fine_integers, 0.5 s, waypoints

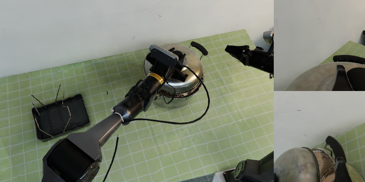R 412 -397 193, 80 49 -34, 8 -65 -75, 41. L 412 -184 238, 64 -75 -16, -76 -65 -2, 36. Camera 22 52 831, 44 -11 -89, -24 -97 0
41184,-39737,19251,-20497,3961,-10754,4102,41243,-18355,23801,18591,-8826,15984,3613

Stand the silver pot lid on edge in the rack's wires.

41174,-39731,19229,-20499,3969,-10735,4156,41918,-48,30804,22740,-14821,15221,0
